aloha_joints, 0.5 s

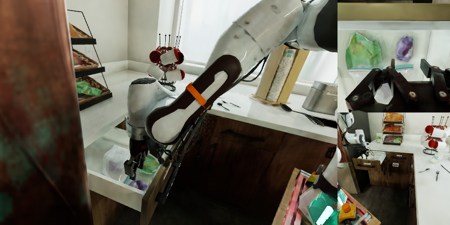R joints 37 36 -1 -107 -1 145 10, 516 385 -71, 2 1 -100, -45 89 0, 56. Camera 152 653 389, 61 -67 -42, -69 -71 12
[0.645, 0.635, -0.009, -1.861, -0.025, 2.527, 0.182, 0.63]

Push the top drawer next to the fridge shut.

[0.643, 0.621, -0.009, -1.877, -0.023, 2.505, 0.185, 0.63]
